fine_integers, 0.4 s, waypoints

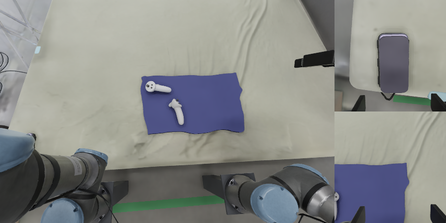R 374 -382 452, 51 2 -86, 3 -100 -1, 87. L 225 690 174, 0 0 -100, 14 -99 0, 87. Camera 137 28 756, 35 -5 -94, -5 -100 4
37381,-38172,45227,-30114,-484,-8320,8726,22450,68988,17403,-31316,-2221,47,8720

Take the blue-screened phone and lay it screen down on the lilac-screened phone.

done
